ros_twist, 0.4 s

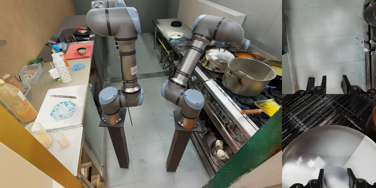R 733 -665 164, 45 -26 -85, -49 -87 0, 41. L 591 217 310, 2 -11 -99, 18 -98 11, 29. Camera -593 0 800, 72 7 -69, 7 -100 -2

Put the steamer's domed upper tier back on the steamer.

right_twist: {linear: {x: -0.001, y: 0.001, z: 0.020}, angular: {x: 0.00, y: 0.01, z: 0.00}}
right_gripper: {position: 0.001}
left_twist: {linear: {x: 0.000, y: 0.000, z: 0.000}, angular: {x: 0.00, y: 0.00, z: 0.00}}
left_gripper: {position: 0.030}
